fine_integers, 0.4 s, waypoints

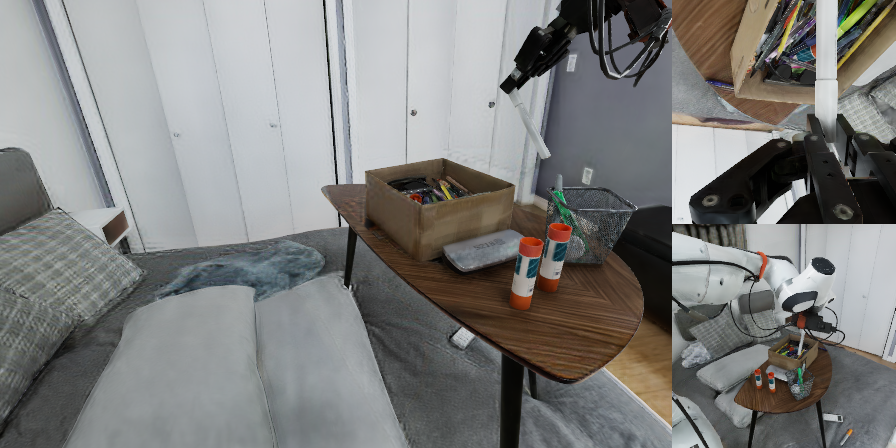R 559 -19 276, 47 41 -78, -45 87 19, 15. Camera 34 463 335, 87 -25 -42, -31 -95 -6
55887,-1853,27617,-5077,24670,4338,1541

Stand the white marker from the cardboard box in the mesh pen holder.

44876,-8081,28601,-5738,20418,5761,0
